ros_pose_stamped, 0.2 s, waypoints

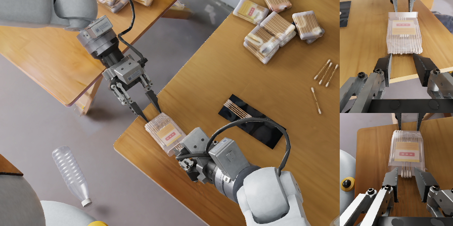R 382 -77 27, 11 70 -71, 99 -14 1, 27. L 408 26 8, -17 -86 -49, -98 19 0, 36. Camera 126 -257 974, 30 24 -92, 63 -77 0
right_pose: {position: {x: 0.3819, y: -0.0772, z: 0.0266}, orientation: {x: -0.698, y: -0.605, z: -0.291, w: 0.248}}
right_gripper: {position: 0.0270}
left_pose: {position: {x: 0.4077, y: 0.0264, z: 0.0083}, orientation: {x: 0.548, y: -0.665, z: 0.322, w: 0.391}}
left_gripper: {position: 0.0363}

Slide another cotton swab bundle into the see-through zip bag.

right_pose: {position: {x: 0.3785, y: -0.0983, z: 0.0127}, orientation: {x: -0.669, y: -0.557, z: -0.377, w: 0.317}}
right_gripper: {position: 0.0267}
left_pose: {position: {x: 0.4077, y: 0.0266, z: 0.0083}, orientation: {x: 0.548, y: -0.665, z: 0.322, w: 0.392}}
left_gripper: {position: 0.0362}
